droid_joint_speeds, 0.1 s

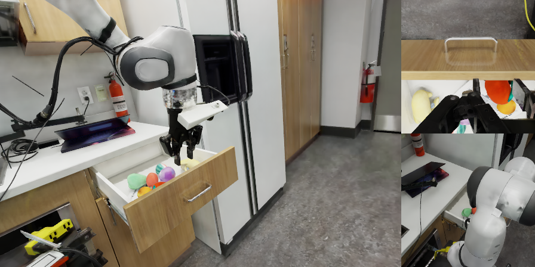R joints -11 7 10 -138 18 144 -106, 494 17 224, 1 21 -98, -100 0 -1, 45. Camera 185 -437 458, 62 73 -29, 72 -68 -15

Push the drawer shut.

[-0.37, 0.70, 0.02, 0.40, 0.49, -0.05, -0.86, 0.95]
